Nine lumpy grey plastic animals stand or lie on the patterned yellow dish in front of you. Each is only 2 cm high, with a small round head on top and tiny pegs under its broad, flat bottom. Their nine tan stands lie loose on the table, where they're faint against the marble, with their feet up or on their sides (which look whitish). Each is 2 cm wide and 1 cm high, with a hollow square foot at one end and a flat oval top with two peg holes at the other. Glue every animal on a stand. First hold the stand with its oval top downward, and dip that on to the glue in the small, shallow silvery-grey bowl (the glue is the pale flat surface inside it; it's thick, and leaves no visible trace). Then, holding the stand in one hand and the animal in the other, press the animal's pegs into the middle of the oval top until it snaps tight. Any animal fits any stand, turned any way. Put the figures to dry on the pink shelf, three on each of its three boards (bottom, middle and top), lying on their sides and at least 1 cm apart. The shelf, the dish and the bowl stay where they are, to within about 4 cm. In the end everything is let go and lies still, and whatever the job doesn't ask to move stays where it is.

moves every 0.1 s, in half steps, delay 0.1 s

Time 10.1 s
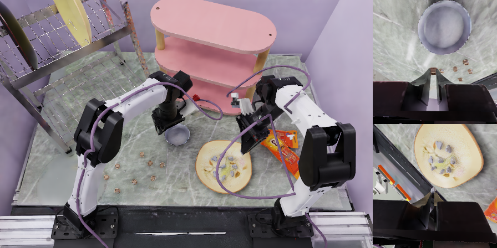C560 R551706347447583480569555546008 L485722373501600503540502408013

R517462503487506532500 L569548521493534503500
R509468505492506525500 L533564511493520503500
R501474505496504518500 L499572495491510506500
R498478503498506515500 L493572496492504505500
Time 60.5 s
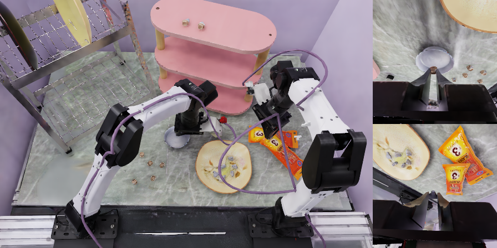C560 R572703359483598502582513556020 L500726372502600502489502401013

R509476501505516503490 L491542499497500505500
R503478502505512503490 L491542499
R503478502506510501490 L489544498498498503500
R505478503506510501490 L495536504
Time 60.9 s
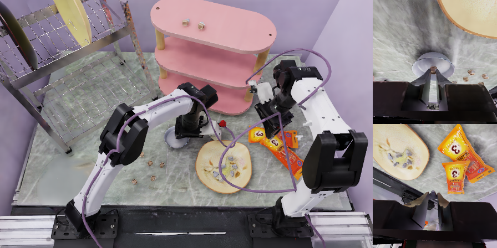C560 R572702359482598502584514553020 L499732371499600499488499401013

R505478503506510501490 L500530507
R505480503506508501490 L500522507
R503484502504506500490 L499518506
R502492501 L499518506
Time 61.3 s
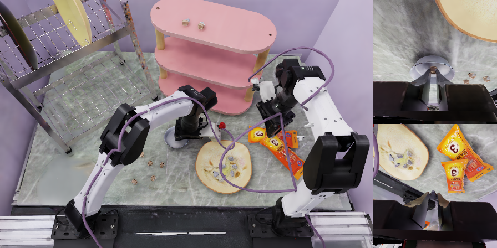C560 R573700359481598504586514550020 L499734371499600499488499401013

L499518506
L499518506
L499518506
L499518506
L499518506
L499518506
L499518506
L499518506
L499518506
L499518506
L499518506
L499518506
L499492506
L499466506
L510444511508494484500
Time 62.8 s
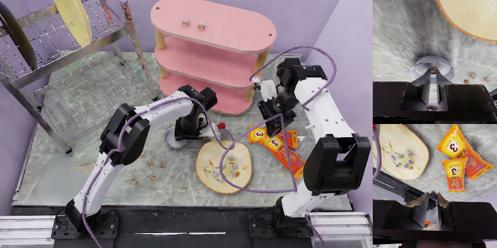C560 R573699359481598505586514549020 L499734371499600499488499401013

L521420515515488467500
R473500507498524503490 L524404510524476442500
R445500513499548506490 L529382506533468419500
R398500525495576511490 L526368504539460402500
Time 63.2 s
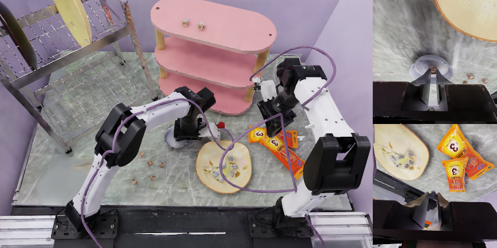C560 R572699359481598504588515545020 L498732369507600502491503400013

R359500536498594515490 L529366510541456394500
R331500543497604520490 L527376509539456393500
R324500547497610520490 L526386507538456395500
R326498551499614518490 L524386503537458394500
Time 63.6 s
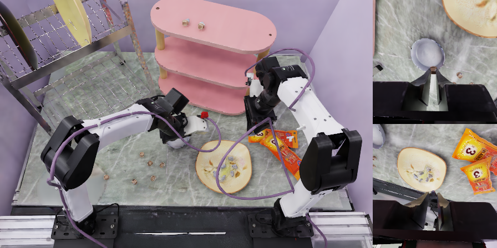C560 R554700361479598508597520510020 L494720365541588523515518403013

R330498553500614516490 L521378501539460390500
R332498550501614514490 L518364501541460387500
R335500547501612514490 L515356502544462386500
R341498539502598513490 L509350501545462387500
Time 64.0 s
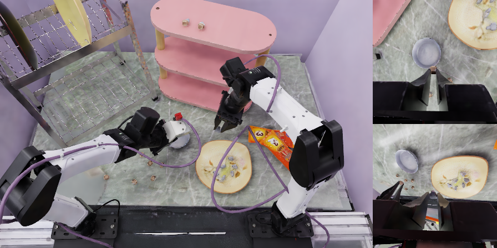C560 R528701365478597514590525465020 L491714359565562544542519411013

R347498529504586512490 L500348500547460388500
R381496512508560507490 L497362501544462398500
R409496496510538503490 L496370502540464407500
R446494493509522501490 L513394510532476428500
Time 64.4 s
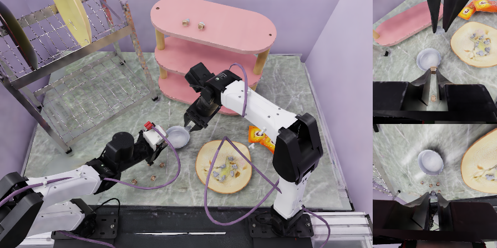C560 R506703366480596519573527438020 L488708355573527563563511423013

R467492496510512499490 L522416518524482445500
R482494503510508499490 L524440526514488462500
R489494507510506499490 L522456525508490475500
R490496508510504499490 L514452520508494479500
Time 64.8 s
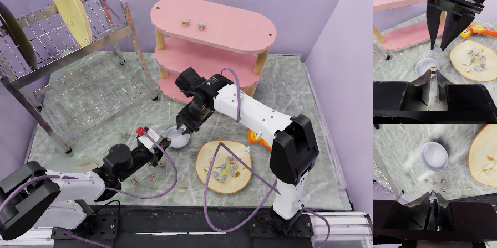C560 R501702364481596520570528434020 L490705355571511570570504428013

R490496508510504499490 L511446516510496480500
R491496506508502498490 L512444514510498480500
R491496506508502498490 L511446513510498480500
R492496505507502500490 L511448513509498482500
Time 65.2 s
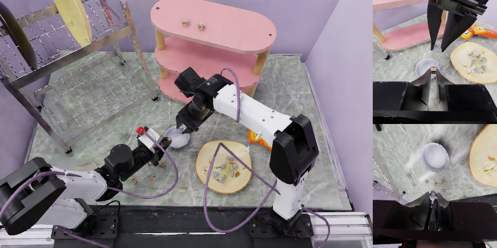C560 R501702364481596522569529433020 L490705356570510570571503429013

R494496506 L511450513509498485500
R497496505 L509454512508498486500
L506462509507498488500
L501478505504498493500
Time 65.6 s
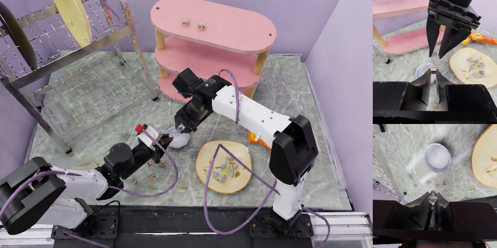C560 R500702365482595525568530434020 L492701357570504571571501429013

L499490502
L499496502
L500496500
hold
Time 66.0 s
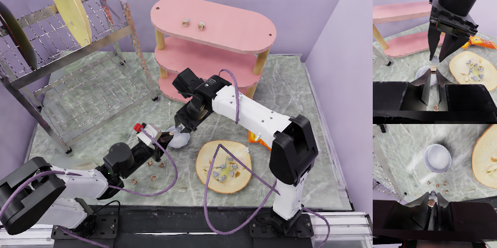C560 R500702365482595525568530433020 L492699358570502571571500430013

hold
hold
L499506497
L501508498
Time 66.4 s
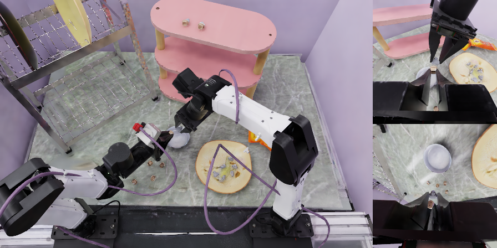C560 R500702365482595525568530433020 L492698358570500572572500430013

L501508498
L501508498
L501508498
R497494498 L501508498
R490490497502500504490 L501506498
R490490497 L501506498
R491490499 L500504500
R496490502
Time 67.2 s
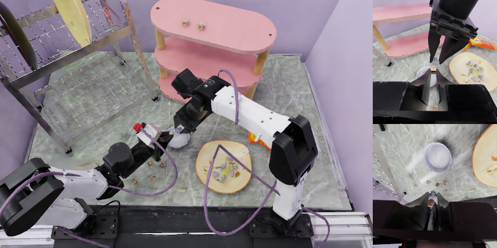C560 R499702364482595525569530434020 L492698358570501572572500430013

R497490505
R497490505
R498490503
R498490503
R498492503
R499492502
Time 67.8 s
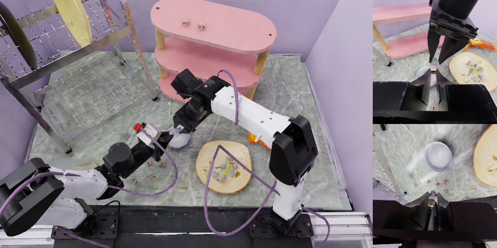C560 R499702364481595525568531434020 L492699358570501572572500430013

R499496502
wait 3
R497500498
R492498493
R489498491
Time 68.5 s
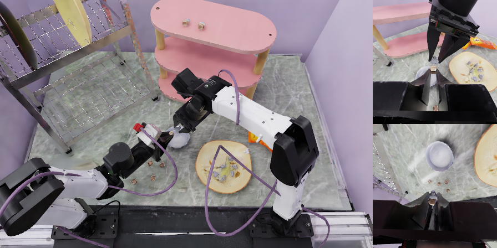C560 R498701365480595526568532434020 L492699358570502572572500430013

R487500487
R486500484
R485502482
R482502480
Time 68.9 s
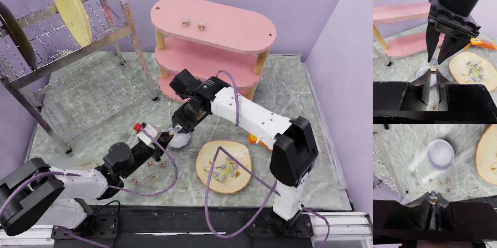C560 R497701364481594527567533434020 L492699358570502572572500430013

R480502476
R482500480
R489500487
R491500488
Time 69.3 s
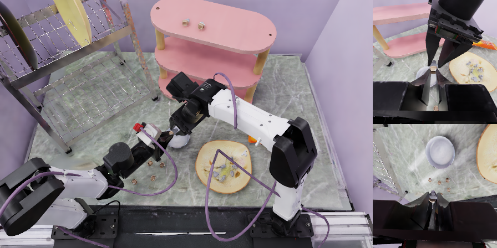C560 R496701362481594528567533434020 L492699358570501572572500430013

R491500488
R491500488
R491500488
R490500489
R492500490
R492500490
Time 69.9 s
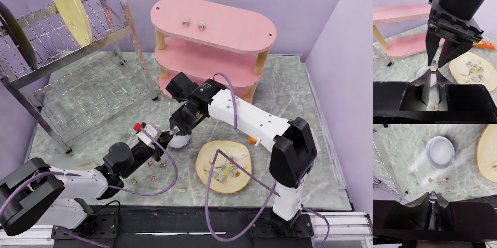C560 R496701362482594528567533433020 L492699358570501572572500430013

R494500491
R494500491
R494500491
R494500491
R494500491
R494500491
R494500491
R494500491
R492502493
R494502494
R494502494
R494502494
R494502494
R494500494
R494500494
R494500494496498502523
R494502494496498502523
R496502495497498501520
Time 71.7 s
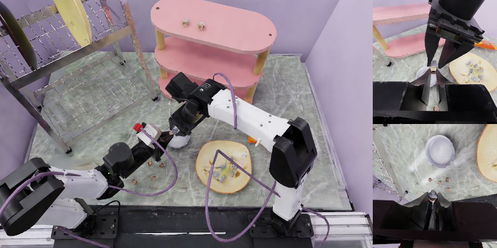C560 R493700360478594525568533434032 L492699358570502572572500430013

R527512528506508490500
R542516542509512485500 L500494500
R540516538509512485500 L500494500
R538516535508510486500 L500494500
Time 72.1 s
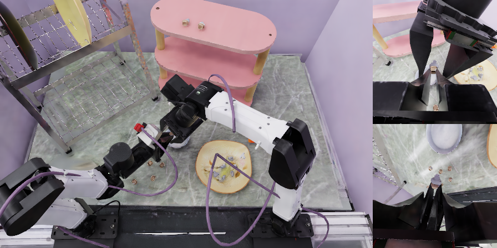C560 R490699356473594521569534436042 L492699357570503571571500430013

R550502545509508485500 L499496502
R562486552507504485500 L499494502
R563474555507500488500 L499494502
R553464556510496492500 L500494500
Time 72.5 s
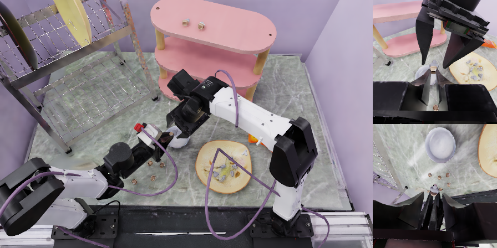C560 R496698362478595523567532433042 L492699357570503571571500430013

R544486524507476488492 L500494500
R537510492505460484492 L500496500
R545538464502434478494 L499496502
R555556444498416476500 L499496502
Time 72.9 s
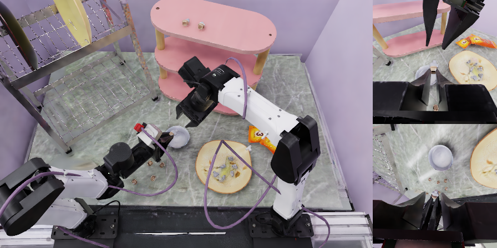C560 R502695367479595524574532441035 L492699357570503571571500430013

R567568433496406472500
R570562430498400476500
R568550431501398479500 L487508490495498504500
R568546431501398482500 L476518481492496509500
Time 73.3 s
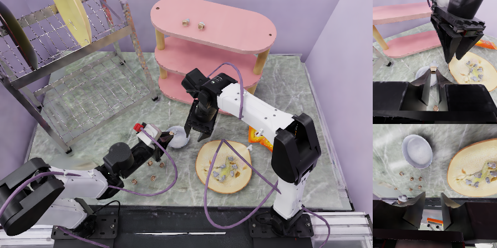C560 R512707357485598510595517475035 L492699358570501571571500430013

R563546435503398483500 L480496495488488512500
R562550437503400483500 L488478509486482515500
R554556442503408483500 L515440537485478517500
R547560446504414486500 L535410561486474515500
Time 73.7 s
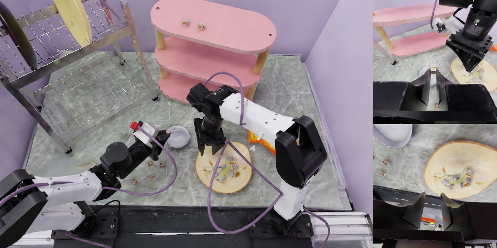C560 R523715347492600500598508518035 L490693358566502575575500434013

R535558458507434488500 L546396575486472515500
R527556472508450491500 L548402576483470516500
R516542486510468495500 L549418574479470520500
R508532495508480498500 L547422573478470521500
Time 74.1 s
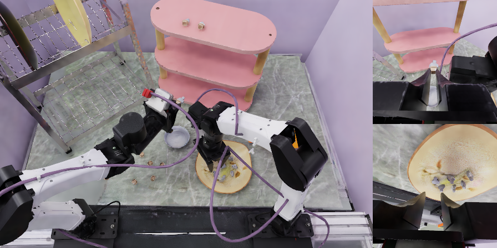C560 R529725339499600495588503547035 L499669370556501583583501444013

R504518500508488498500 L545418572478470521500
R503510499508492498500 L545416569477470519500
R504506498507494497500 L551418571478474517500
R505506496505496496500 L554420573478476517500
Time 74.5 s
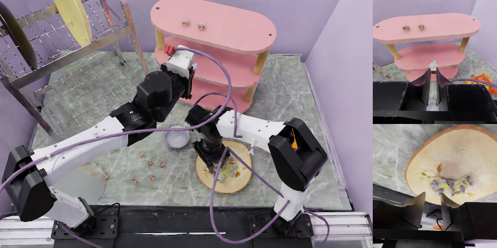C560 R529727340499600497586503552035 L508647384544504590590502456013

R506506494505496496500 L556444588480480514500
R506504494505496496500 L555466602482482510500
R506504494 L546510605483488508500
R504500498 L538538607486494508500
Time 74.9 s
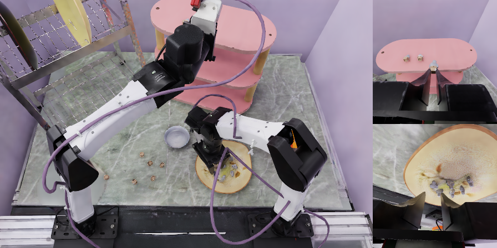C560 R529728339500600498585501553035 L521628398536504593593501464013

R501496503 L517558595486496508500
R499494502 L513550578488498504500
R499494502 L512542545493502500500
L513536522495506497500
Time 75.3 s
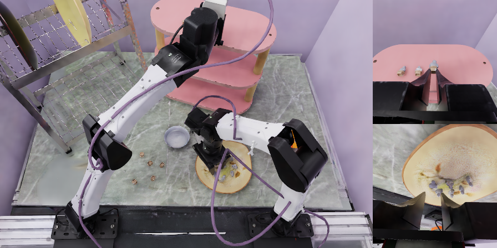C560 R530728339501600499585500553035 L524633415530507595595502469013

L508544502494506499500
L500526496497506498500
L490490489501504491500
L487494487499504495500
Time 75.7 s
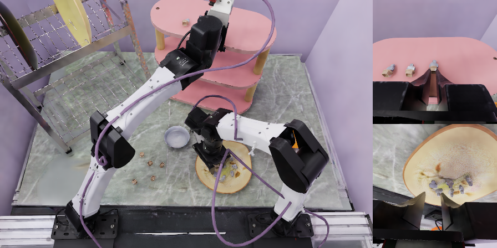C560 R530728339500600500585500553035 L527643418531510595595504469013

L488494488498504496500
L490494489497504498500
L490494489495504497500
L490494489494504499500
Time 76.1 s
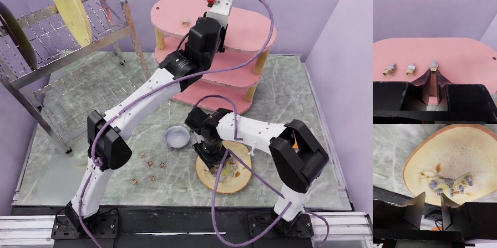C560 R530728339500600500585500553035 L527643417531508595595503469013

L490494489494504499500
L490494489494504499500
L490494489494504499500
L492494490
L492494493
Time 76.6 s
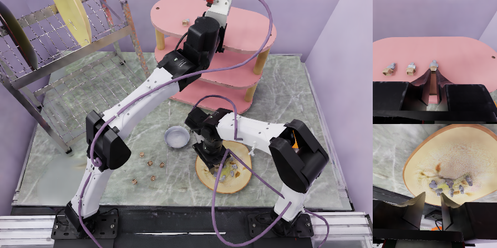C560 R530728339500600500585500553035 L526643417533510594594502467013

L497496498
L498496499
L499494502
L499494502
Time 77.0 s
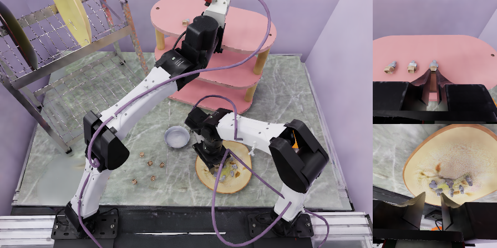C560 R530728339500600500585500553035 L526643416533512594594501466013

L501496503
L501494503
L501494503
L501494503
L501496503
L501494503
L501494503503500499514
L501494503503500499514
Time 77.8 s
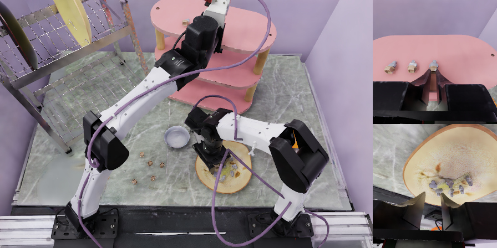C560 R530728339500600500585500553035 L526643416533512594594501466013

L501496503503500499512
L501496503
hold
hold
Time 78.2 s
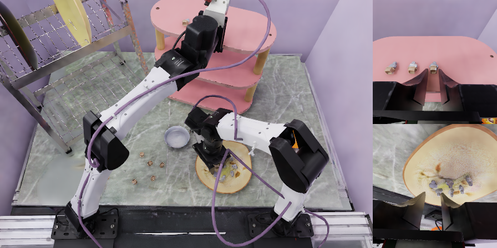C560 R530728339500600500585500553035 L526642416533511594594501466026

hold
L494488480
L486474461
L471468424500502504500
L461462392502504508500
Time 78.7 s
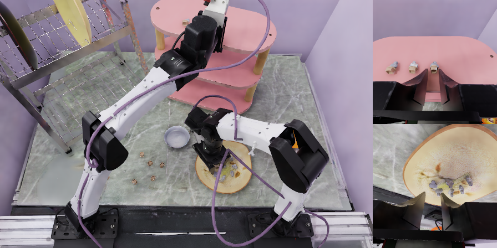C560 R530728339500600500585500553035 L525642415533511594594501466026

L451476372505516531500
L458486365509530550500
L458522374508546568510
L457564382503556584510
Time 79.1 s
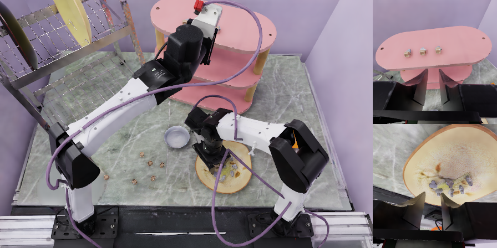C560 R530728339500600500585500553035 L515636398538513592591513461027

L454606388496564591507
L452628387489568594500
L446644388485572594500
L440648391484574591500
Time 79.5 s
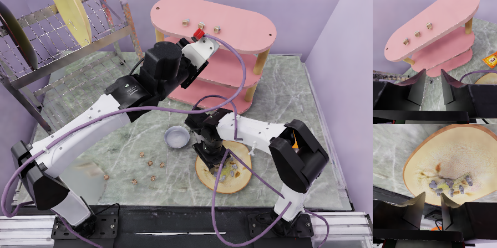C560 R530728339500600500585500553035 L507644382552529580568543440035

L432658396481574589500
L427668401479572588500
L426674406476572586500
L427678409474572585500
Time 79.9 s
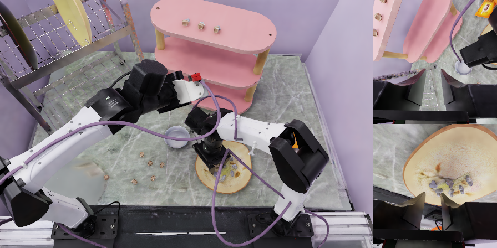C560 R530728339500600500585500553035 L496661369558554561526558423035

L430682415471570583500
L431684418467570581500
L436684424464568579500
L441688427461568579500
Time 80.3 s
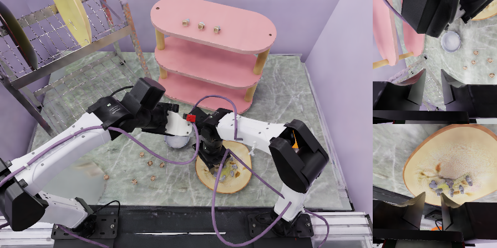C560 R530728339500600500585500553035 L487683360548578540482553417035

L446692434458564580500
L444692433458564580500
L444674433461558572500
L442656434466552568500
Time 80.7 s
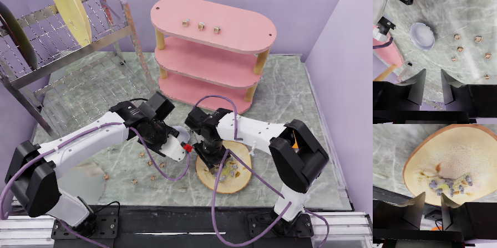C560 R530728339500600500585500553035 L481707355527595517446530421035

L449628438473542556500
L453608443477532545500
L458582453482522534500
L466562463487514525500
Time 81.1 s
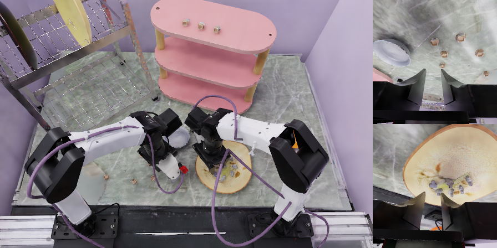C560 R530728339500600500585500553035 L477724350509599505429510430035

L473546467488510521500
L476536467489508519500
L474532466486508519500
L472530465486506519500
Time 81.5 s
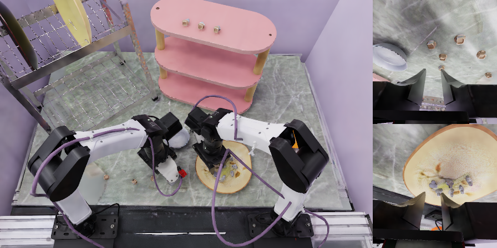C560 R530728339500600500585500553035 L477727350507600506427509432035

L472532462484506518500
L472532462484506518500
L472528465485506517500
L478516475489504514500
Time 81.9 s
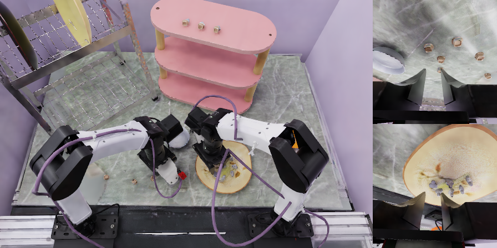C560 R530728339501600500585500553035 L476729348504600504426506433035

L484504483493502508500
L491500492
L495498497
hold
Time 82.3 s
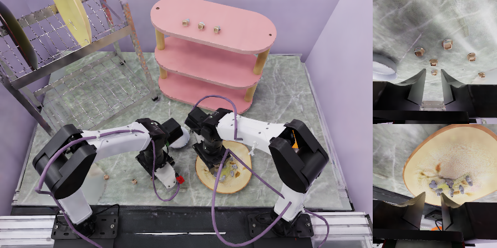C560 R530728339501600500585500553035 L474731346499600500425500434035

hold
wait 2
R499508502 L503506502
R499516502 L504516505501498498500
R499524502 L504524505
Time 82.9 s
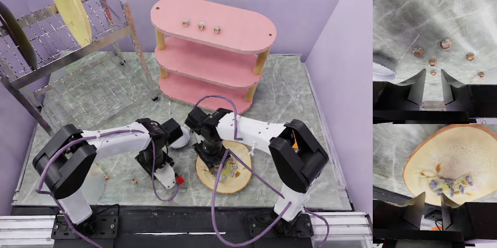C560 R530728339501600499585500553035 L473731345499600499424499435035

R499530502 L506530506502496497500
R499530502 L508530507502496497500
R499530502 L511528509504494498500
R496528502 L512518512505494496500
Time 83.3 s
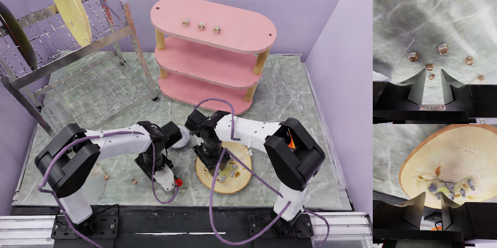C560 R530732339502600498585499553035 L472734345498600498424497435035

R496526502 L512512512505496496500
R495518504 L508508510505496496500
R495512504 L509504508504496498500
R495506504 L508504507504496498500
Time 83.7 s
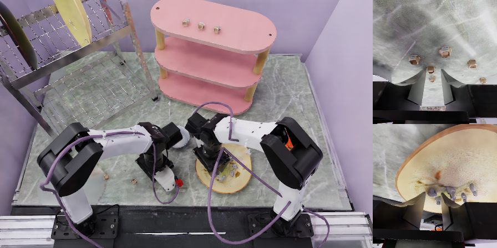C560 R530735339502600498585499553035 L473736345498600499424498435035

R496506502 L508504507502496497500
R499504502 L508504507
R499504502 L506504506
R500504500 L502502504
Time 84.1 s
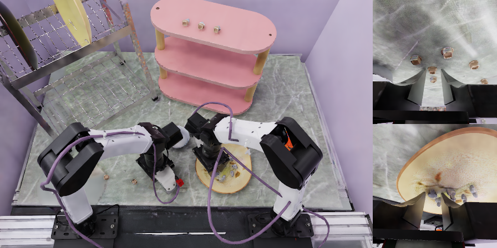C560 R530735339501600499585500553035 L473736346499600500425499434035

hold
hold
hold
hold
